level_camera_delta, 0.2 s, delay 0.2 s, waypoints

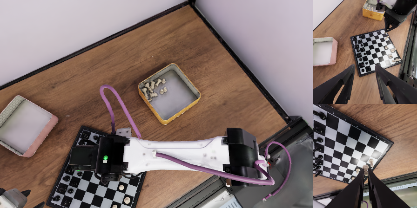R -82 648 38, -1 100 0, 99 1 14, 7. L -295 547 -54, 38 75 55, 83 -1 -56, 43. Camera 750, 1 94 34, 100 -2 0

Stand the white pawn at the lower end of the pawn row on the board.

R487522460500502499494 L499500500501500500501
